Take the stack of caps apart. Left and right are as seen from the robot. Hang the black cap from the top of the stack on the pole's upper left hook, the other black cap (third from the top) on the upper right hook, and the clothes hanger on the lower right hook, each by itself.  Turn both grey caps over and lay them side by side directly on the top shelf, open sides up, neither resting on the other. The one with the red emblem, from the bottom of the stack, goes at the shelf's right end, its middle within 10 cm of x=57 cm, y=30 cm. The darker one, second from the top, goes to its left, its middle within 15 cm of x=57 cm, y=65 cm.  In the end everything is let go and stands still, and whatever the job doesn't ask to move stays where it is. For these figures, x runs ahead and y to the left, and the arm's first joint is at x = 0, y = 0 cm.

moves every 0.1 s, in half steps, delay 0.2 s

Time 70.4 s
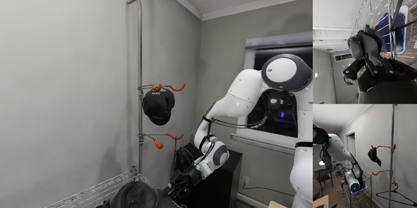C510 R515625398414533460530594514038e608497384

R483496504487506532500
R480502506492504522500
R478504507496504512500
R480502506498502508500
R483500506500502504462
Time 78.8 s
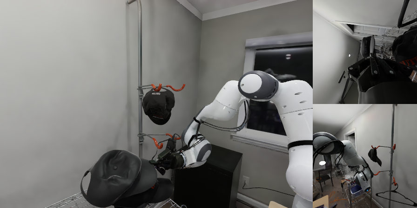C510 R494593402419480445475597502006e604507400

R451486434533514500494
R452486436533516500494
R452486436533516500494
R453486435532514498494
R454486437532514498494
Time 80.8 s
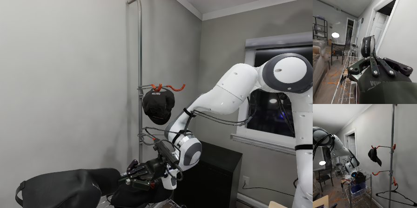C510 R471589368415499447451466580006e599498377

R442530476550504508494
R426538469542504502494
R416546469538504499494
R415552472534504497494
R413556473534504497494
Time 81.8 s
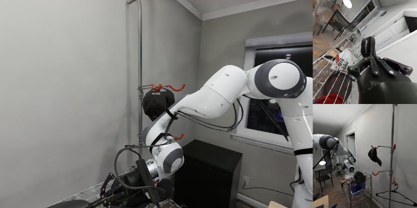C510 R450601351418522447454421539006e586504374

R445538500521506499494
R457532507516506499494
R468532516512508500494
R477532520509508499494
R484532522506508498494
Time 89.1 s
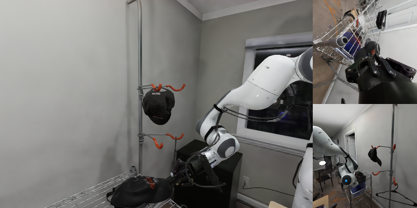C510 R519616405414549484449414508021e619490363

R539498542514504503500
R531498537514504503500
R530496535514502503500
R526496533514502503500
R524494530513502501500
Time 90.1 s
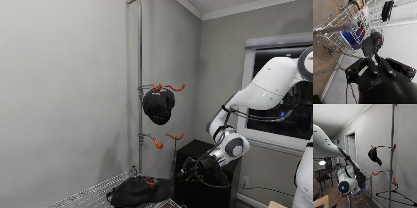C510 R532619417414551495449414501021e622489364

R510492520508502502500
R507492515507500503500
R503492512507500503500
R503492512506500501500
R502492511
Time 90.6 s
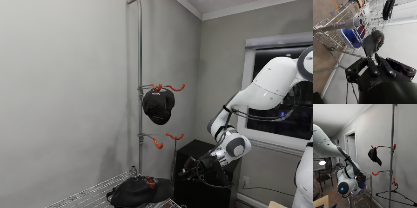C510 R533619418414551496449414500021e623489364

R502492511
R502494511
R503496508
R500498504
hold
hold
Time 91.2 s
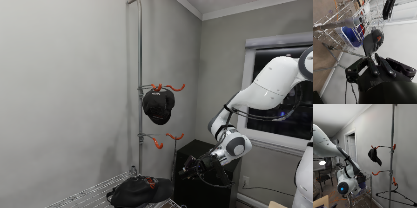C510 R534618420414550498450413499021e623489364

hold
R497520499506496513500
R493540500512490526500
R492562503516488535500
R492582510517490537500
R488592515517492537500
R480594520517494537500
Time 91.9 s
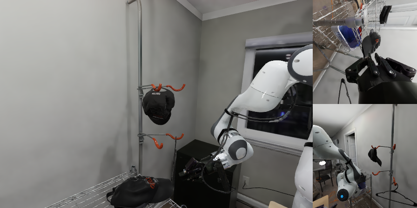C510 R534621417407537493464407488021e619492373

R465578523513496527500
R452562521508500516500
R444544520504502507500
R440526515
R443516508
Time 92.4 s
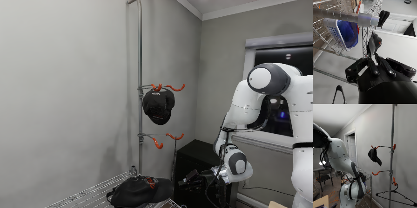C510 R531631418403522491481404479021e609500392

R456514505
R464516504
R468520506
R467522504
R464524504
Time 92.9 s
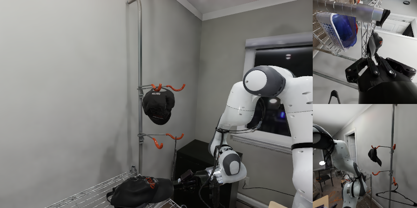C510 R525630418402520491483404478021e606502394

R469526503
R472526504
R474528505497504495500
R479526504497504495500
R480526506498504494500
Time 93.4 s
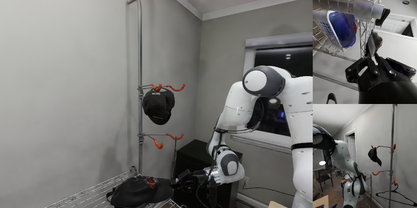C510 R522630418402519491484404478021e605502394

R482526505498504494500
R483526506498504494500
R483526506498504494478
R483526506498504494478
R483524504500502496481
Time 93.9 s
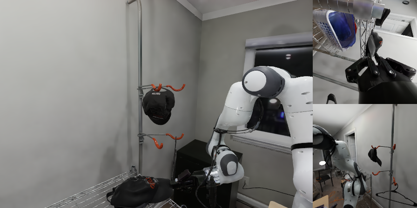C510 R522630418402519491484404478020e605503394

R487516501499500498491
R493510500
R497508499
R499504498
R499504498
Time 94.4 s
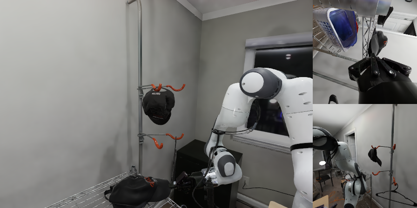C510 R520633419402520492482404479000e603504395

R499504498
R499504498
R499504498
R499504498
R499504498
R499504498
R499504498
R499504498
R499504498
R499504498
R499504498
R499504498
R499504498
R499504498
R499504498
R499504498
R503504498499500498519
R505504497499500498519
R508502497501500509517
R509500499502500518508
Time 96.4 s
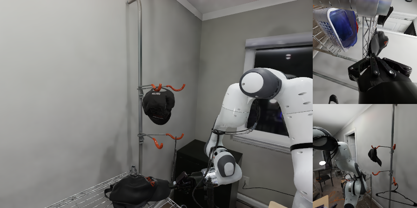C510 R520633419402520492482404479012e603505396

R512498500503500527500
R514498500503498531500
R514500500502498525500
R514498503502498518500
R517488504501498513500
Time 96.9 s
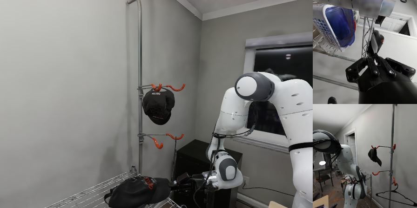C510 R520633418401512493490403478019e601508400

R517478504502496511500
R517476504503496508500
R517476504503496508500
R517478504502498506500
R516482502
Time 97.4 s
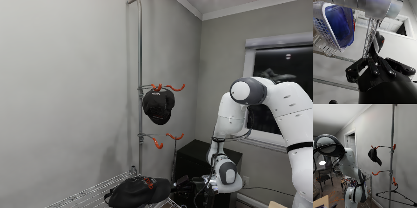C510 R520634419401507492495403477019e600512404

R509488499
R504492495
R502494492
R500494493
R501494494
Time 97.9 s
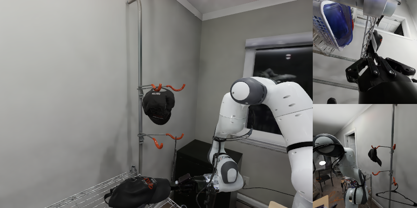C510 R521633419400505492497403477019e601512405

R500494496
R499496498
hold
hold
hold
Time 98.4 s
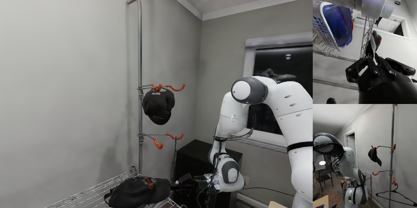C510 R522632419400505492497403477019e602511404

R497504499
R497504499
R497504499
R498504501
R498504501
R499504503
R499504503
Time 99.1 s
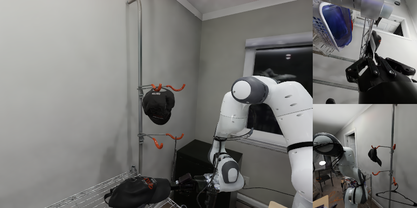C510 R522632418400505492497403477019e601511404

R498500501499502510500
R499496498500502522500
R491496497501502523500
R488502500501502521500
R489506505501502516500
R484504508501502513500
R479502509502502511500
R479500509501502509500
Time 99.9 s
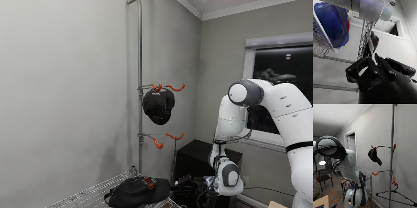C510 R520631417400497491505403477019e600514407

R481500507500502507500
R482502509500502507500
R487504509500504507500
R488506510499504506500
R489506509499504506500
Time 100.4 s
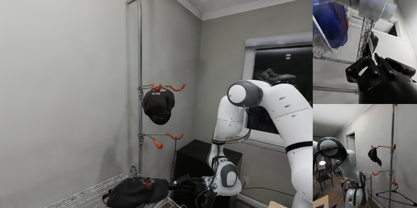C510 R518630416401496490507403476019e599515407

R489506509499504506500
R489506509499504506480
R489506509499504506480
R491506508499504506484
R495502508500504504493
R500500507
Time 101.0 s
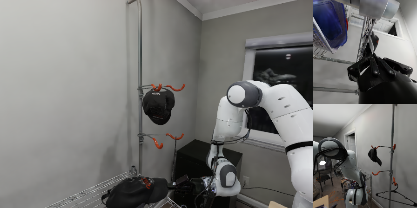C510 R517631417401495491507403477000e599516408

R502500506
R502500506
R502500506
R503500505
hold
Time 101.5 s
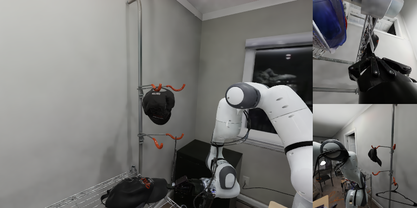C510 R517631417401493492509403477000e599517409

hold
R502502496
R501502494
R501502494
R501502494
R501502494
R501502494
R501502494
R501500494
R501500494
R500498496
R500498496
hold
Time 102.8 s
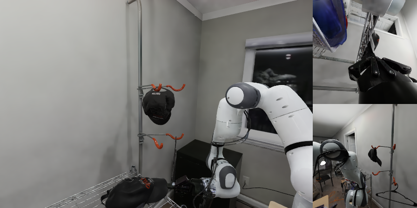C510 R517631418400493493508403476000e599517409

hold
hold
hold
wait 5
R507494500499498513519
R512492500499498524519
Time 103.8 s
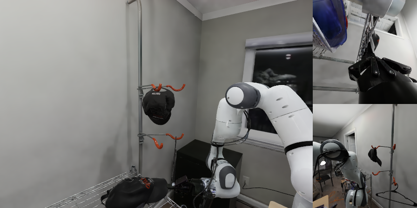C510 R517631418400493493508403476000e599518409

R511494502499500524517
R510504508496502519508
R505508511497502514500
R502506511498502511500
R500502512498502511500
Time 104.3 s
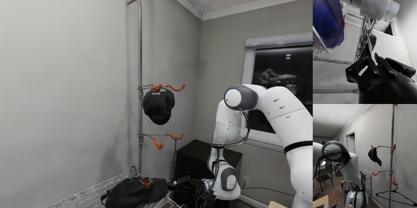C510 R518630416401487491515404476020e598520411

R502500511497502509500
R501502509497502507500
R502504506
hold
hold
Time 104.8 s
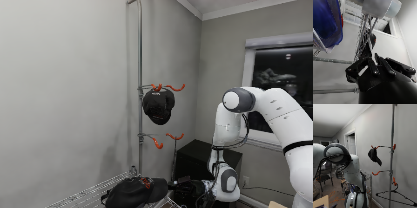C510 R519630418402484492518404477020e598522413

R495498496
R496496498
hold
hold
hold
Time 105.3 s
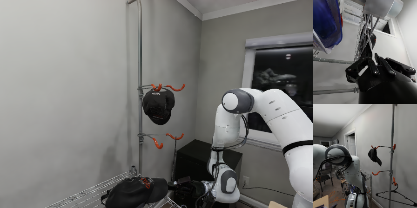C510 R518630418402482492519404477020e598523414

hold
R498496497501500490508
R493494493501500480508
R482494490501500480505
R470490491501500483500
R469482492499502487500
R471474492498502489500
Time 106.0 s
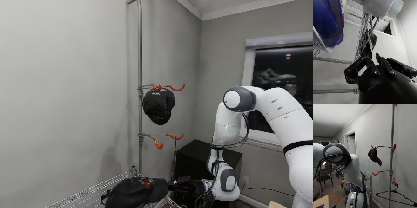C510 R518630418401486491516404476028e599521413

R476478492496502491500
R478482495495502492500
R478488495495504492500
R479492497495504492500
R483496496496504493500
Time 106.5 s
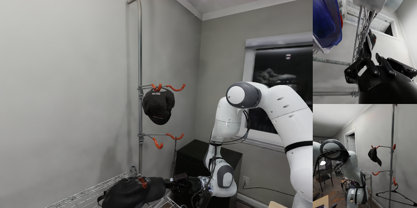C510 R513626417401488490514404475028e599517409

R486498497496502493500
R487498499496502493500
R488498500496504493500
R488498500496504493500
R490500499497502492500
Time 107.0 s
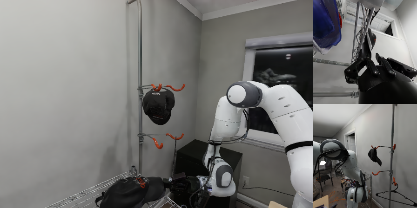C510 R512626416401488491514404475028e598516408

R490500499497502492500
R493500500497502492500
R493498500496502493500
R496498498
hold
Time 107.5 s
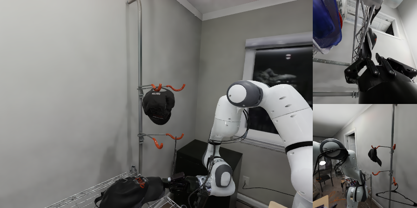C510 R510626417401490492512404476028e598515407

hold
R506502501
R505502504
R505502504
R502502503
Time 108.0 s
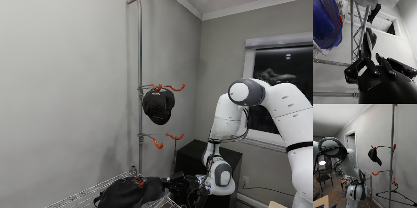C510 R510625416401492492510403477028e598514405

hold
hold
hold
R503506498502500492506
R507510496502500484506
R510514493504500476500
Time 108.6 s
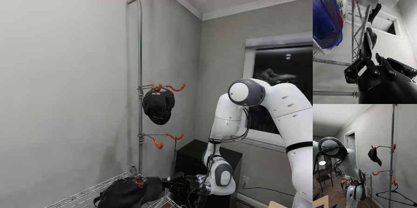C510 R510626416401492492509403477029e598513405

R510514493503500475500
R510512493502500477500
R510510493500500486500
R507508496500502493500
R503506498
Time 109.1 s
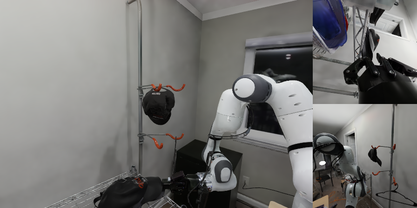C510 R511627416400503491499403476034e599509400

R502506499
hold
hold
hold
hold
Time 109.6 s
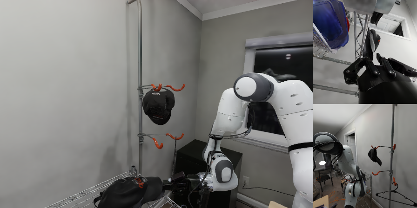C510 R512628415400504492498403476034e599508399

R493500500
R486500500
R480500499
R475498497
R476500496
R475498497
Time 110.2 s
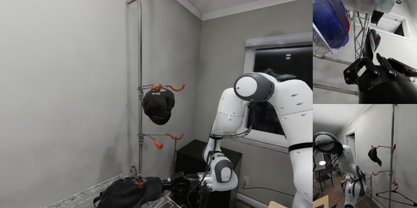C510 R511628415400505493497403476034e599508399

R472498497
R473498498
R477500498
R483500499
R486500500
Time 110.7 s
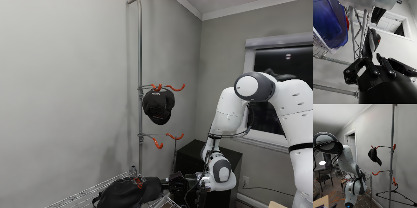C510 R509627415400505493497403475034e598508398

R486502500
R486502500
R488502500
R491502501
R497504502
R501506502
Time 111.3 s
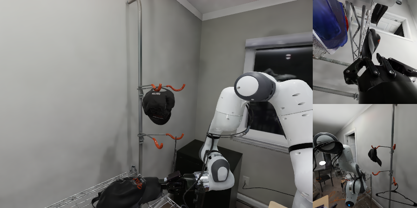C510 R507627415400505492497403475034e598508397

R502506503
R502506503
R502506503
R502506503
R502506503
R502506503
R502504503
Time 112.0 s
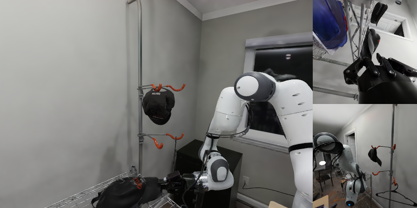C510 R506627415400505492497403476034e598508398

R502504503
R502508503
R502512503
R503514505500500500492
R502518506502500499492
R500520504502500499487
R500516504502498499493
R498518504503498498489
R498514504504498500494
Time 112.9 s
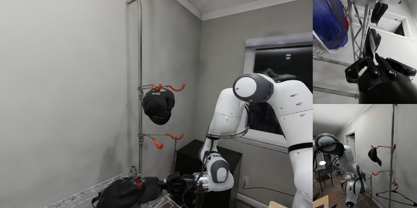C510 R507629415400505493497403477018e597509399

R499512503504498500493
R498508501
R498508501
R500506500
R500506500
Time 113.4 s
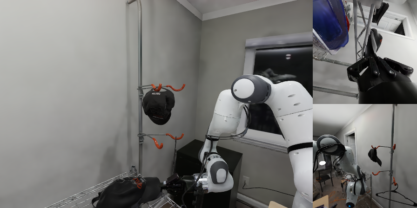C510 R507630416400505493497403478009e597510400

R500506500
R500506500
R500506500
R500506500
R500506500
R500506500504498500490
R500506500504498500490
R500506500504498500492
R500504500504498500492
R500504500504498500493
R500504500
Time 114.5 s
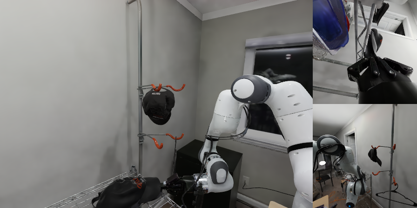C510 R507630416400505493497403477007e597511401

R500504500
R500504500
R500504500
R500504500
R500504500
R500504500
R500504500
R500504500
R500504500
R500504500
R500504500
R500504500
R500504500
R500504500
R500504500
R500504500
R518508510
R536512519
R553518527
R564524533
R558520527
R553514523
R551514520
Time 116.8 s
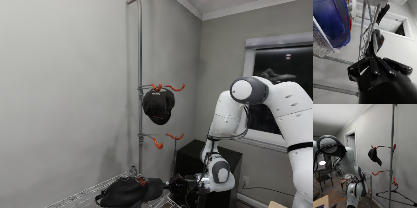C510 R511632419400505492497403477005e598512403

R551514520
R546512516
R543512515
R539512513
R535510511503500498516
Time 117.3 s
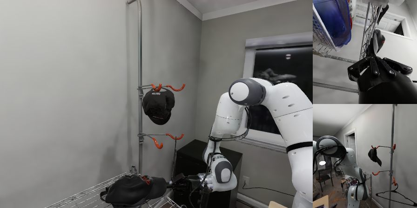C510 R515633421400504492498403477005e599513405

R531508508503500498516
R528506506503500498516
R524506504503500498506
R519502500
R512498497
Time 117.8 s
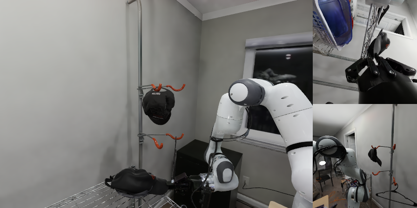C510 R517634422400505493497403477021e600514406

R505492492
R501486490
R499486491
R498486494
R498486497
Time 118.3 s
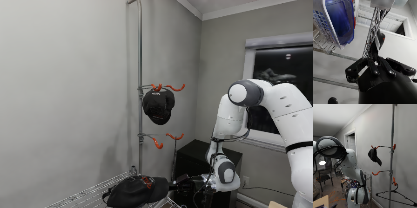C510 R520636423400506492496403476021e600514407

R492486495
R487488494
R482492495
R481496496
R482498497
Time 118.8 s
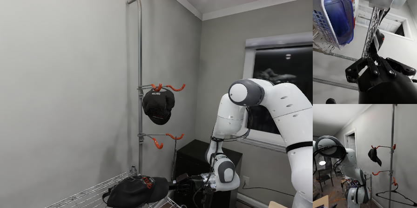C510 R519634422401505491497403475021e600514406

R484500501
R486500504
R489500505
R490500507499504498478
R490500507499504498478
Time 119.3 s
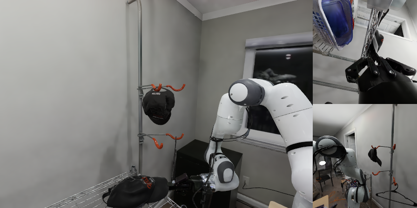C510 R518634421401505491498403475021e600513406

R490502507499504498482
R492502505499502498491
R495502503
R497504502
R497504502
